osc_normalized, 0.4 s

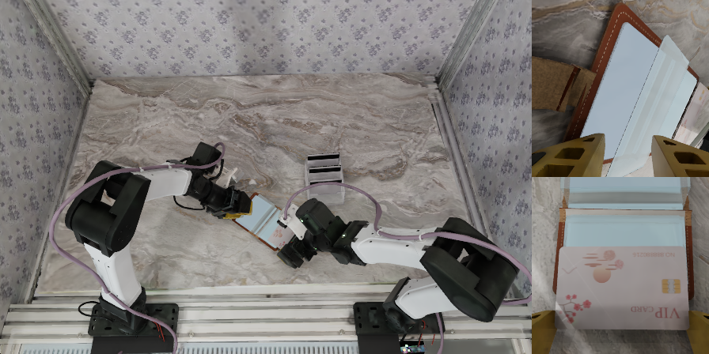R 194 -73 25, 34 45 -82, 80 -60 0, 84. L 263 54 30, -11 -68 -72, -10 -72 69, 28. Camera -166 -7 970, 50 0 -87, 0 -100 -1

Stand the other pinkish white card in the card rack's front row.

[-0.002, 0.000, -0.003, -0.003, 0.003, -0.001, -0.75, -0.001, 0.002, -0.003, 0.000, 0.000, 0.000, 0.41]
